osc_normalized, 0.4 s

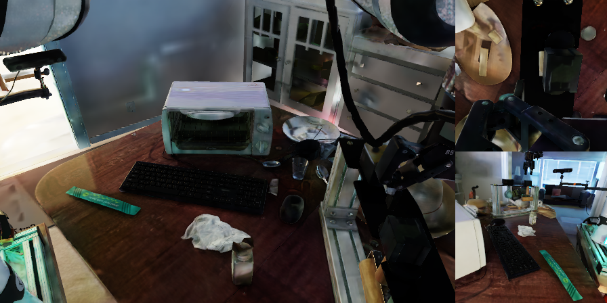R 580 -372 353, -1 2 -100, -74 67 2, 88. Camera 200 -473 655, 45 69 -57, 84 -54 0

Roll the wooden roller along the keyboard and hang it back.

[-0.007, 0.008, -0.157, 0.000, 0.000, 0.000, -1.00]
